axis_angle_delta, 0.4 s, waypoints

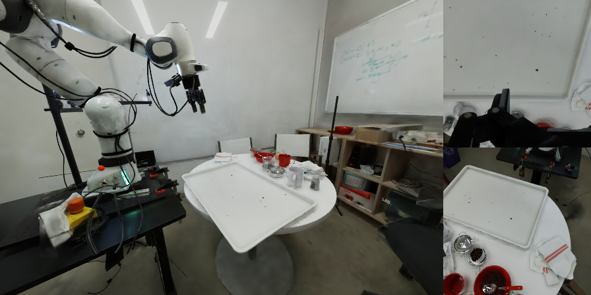R 362 -126 436, 21 6 -98, -1 100 6, 88. Camera 55 -798 465, 51 81 -27, 84 -54 -5

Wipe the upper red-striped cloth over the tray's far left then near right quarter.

position: 8.9 13.0 -7.0; rotation: -0.36 0.14 0.92 16.1; gripper: 8.1
